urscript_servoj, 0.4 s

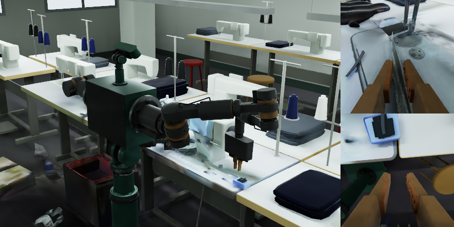R joints 16 35 -17 -125 -84 -82 -107, 329 -432 130, 1 0 -100, -9 -100 0, 17. L joints -95 -117 143 -73 75 114 -94, 462 246 17, 46 75 -46, 85 -52 0, 11. Camera -1000 -1555 982, 61 72 -33, 77 -64 0
servoj([0.2875, 0.6023, -0.3005, -2.1769, -1.4746, -1.4237, -1.8749]) # right
rq_move(194) # right
servoj([-1.6589, -2.0428, 2.4985, -1.2781, 1.3056, 1.9935, -1.6389]) # left
rq_move(216) # left

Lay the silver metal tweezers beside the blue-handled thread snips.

rq_move(195) # right
servoj([-1.6474, -2.0476, 2.5628, -1.3870, 1.3484, 2.0791, -1.5350]) # left
rq_move(251) # left
